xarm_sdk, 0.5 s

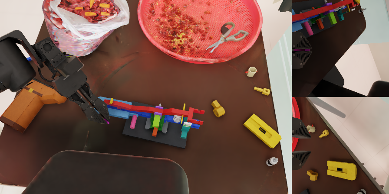R 441 -491 180, 34 37 -87, -74 68 0, 28. L 325 100 155, -42 -62 -66, -81 59 -3, 5. Camera 73 -45 819, 45 4 -89, 9 -100 0
right.set_servo_cartesian([441.2, -491.4, 179.6, 179.8, 30.0, -132.6])
right.set_gripper_position(221)
left.set_servo_cartesian([325.3, 100.5, 155.0, -177.6, -48.5, -127.8])
left.set_gripper_position(37)

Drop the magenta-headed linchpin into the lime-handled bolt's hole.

right.set_servo_cartesian([441.3, -491.5, 179.7, 179.8, 30.0, -132.6])
right.set_gripper_position(229)
left.set_servo_cartesian([347.3, 46.7, 173.5, -177.2, -58.7, -116.6])
left.set_gripper_position(0)
